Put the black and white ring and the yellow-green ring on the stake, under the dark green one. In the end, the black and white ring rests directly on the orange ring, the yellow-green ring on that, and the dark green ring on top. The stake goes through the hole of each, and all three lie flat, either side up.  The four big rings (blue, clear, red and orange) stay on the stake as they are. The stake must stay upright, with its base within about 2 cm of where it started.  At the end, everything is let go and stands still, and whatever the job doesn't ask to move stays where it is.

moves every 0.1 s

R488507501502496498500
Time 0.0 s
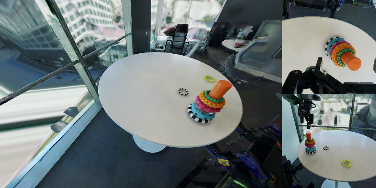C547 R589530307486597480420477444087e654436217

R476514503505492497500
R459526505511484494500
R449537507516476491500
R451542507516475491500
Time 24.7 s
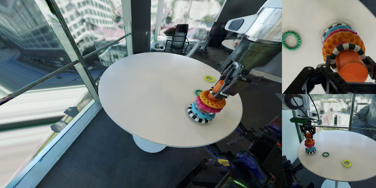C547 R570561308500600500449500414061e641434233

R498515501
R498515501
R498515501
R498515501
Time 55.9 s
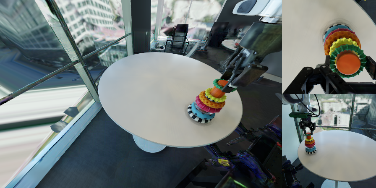C547 R571553308501600499453500412063e644434229

R500513499
R500512499
R500512499
R500512500
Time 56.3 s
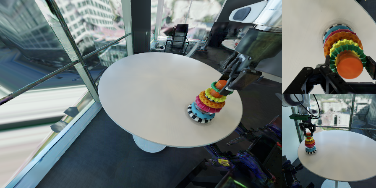C547 R571556308501600499453500412063e643434231

R500512500
R500510500500500501490
R500510500
R500510499
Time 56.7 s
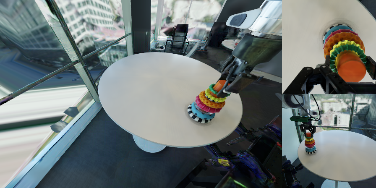C547 R571558308501600499453500412063e642434232

R500511499
R500512499
R500512499
R500513499
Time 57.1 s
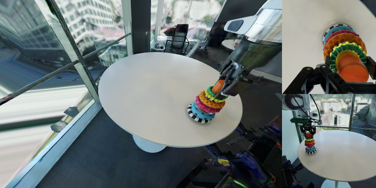C547 R571561308501600500453500412063e641434233

R500512500
R500513499
R500500500500500500490
hold
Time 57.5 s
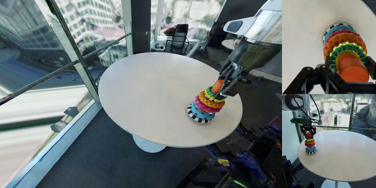C547 R570561308500600500453500412063e640434233

hold
hold
R500500500500500500517
R500500500500500500517
R500500500500500500517
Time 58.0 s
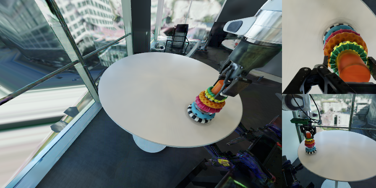C547 R570561308500600500453500412074e640434233

R500500500500500500511
hold
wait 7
R500478500
R500456500
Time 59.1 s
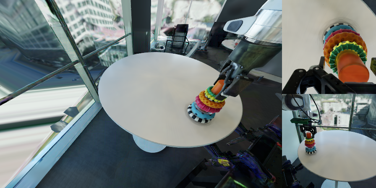C547 R570560308500600500453500412080e641434232

R500435499
R501421499
R503438497
R504461497
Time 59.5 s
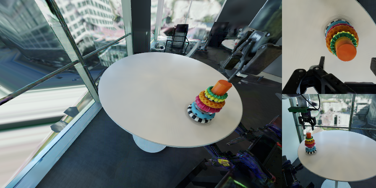C547 R569542309499600501453501412080e647434226

R504483496
R504496497
R503499498
R503499498
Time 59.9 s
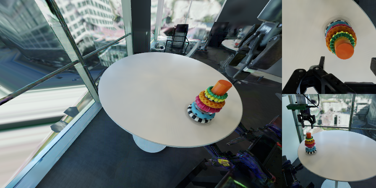C547 R570540308499600501453501412080e649435224

R502499499
hold
R500498501
R499498502
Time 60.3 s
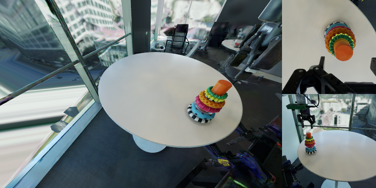C547 R571540308500600500453500412080e649435224

hold
hold
hold
hold
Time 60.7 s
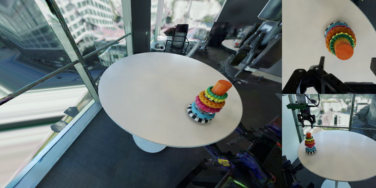C547 R570539308500600500453500412080e648435224

hold
hold
hold
hold
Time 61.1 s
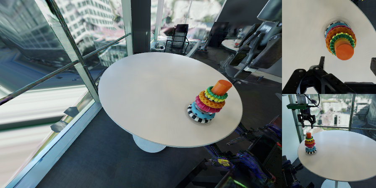C547 R570539308501600500453500412080e648435225

hold
hold
hold
hold
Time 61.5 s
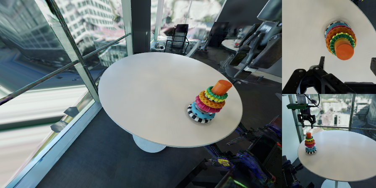C547 R570539308501600500453500412080e648435225

hold
hold
hold
hold
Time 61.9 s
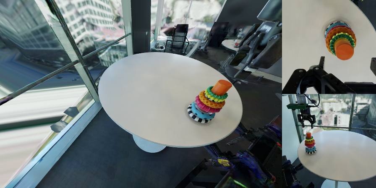C547 R570539308501600500453500412080e648435225

done
